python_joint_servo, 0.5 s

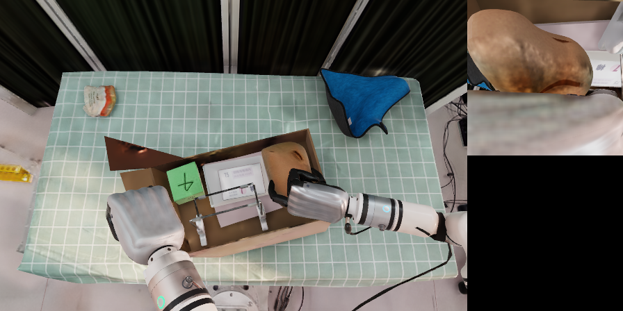R joints 29 -87 79 -70 -35 -67 -149, 439 -122 217, 59 18 -79, -29 96 0, 86, tips -22 76 139, -30 150 144, -35 81 90, -47 85 70, -64 83 60. L joints -133 -55 -24 -106 85 -105 -97, 325 151 343, 0 -2 -100, 96 26 0, 24, tips 31 96 116, 53 118 134, 46 80 79, 61 79 68, 78 78 56. Camera 301 20 844, 28 -1 -96, 3 -100 2
right.servo_j([0.498, -1.520, 1.382, -1.223, -0.617, -1.166, -2.602])
right.gripper.move(0.086)
right.move_thumb(-0.022, 0.076, 0.139)
right.move_index(-0.030, 0.150, 0.144)
right.move_middle(-0.035, 0.081, 0.090)
right.move_ring(-0.047, 0.085, 0.070)
right.move_little(-0.064, 0.083, 0.060)
left.servo_j([-2.315, -0.964, -0.421, -1.856, 1.480, -1.828, -1.696])
left.gripper.move(0.024)
left.move_thumb(0.031, 0.096, 0.116)
left.move_index(0.053, 0.118, 0.134)
left.move_middle(0.046, 0.080, 0.079)
left.move_ring(0.061, 0.079, 0.068)
left.move_little(0.078, 0.078, 0.056)

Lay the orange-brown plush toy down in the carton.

right.servo_j([0.489, -1.569, 1.366, -1.178, -0.633, -1.180, -2.660])
right.gripper.move(0.046)
left.gripper.move(0.030)
left.move_thumb(0.031, 0.096, 0.115)
left.move_index(0.053, 0.117, 0.134)
